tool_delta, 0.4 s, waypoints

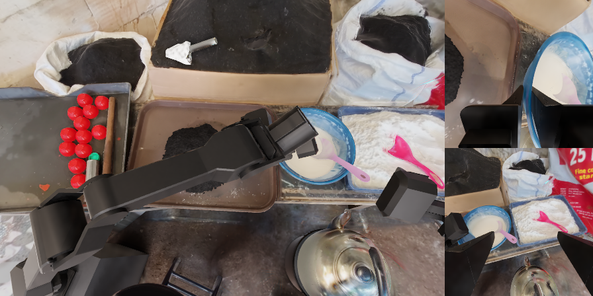R 311 357 92, 19 66 73, 97 1 -26, 86. L 124 534 218, 39 82 41, 88 -46 9, 5. Camera 628, 0 92 38, 100 0 0

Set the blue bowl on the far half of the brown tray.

R500500500 L588404481499499499495
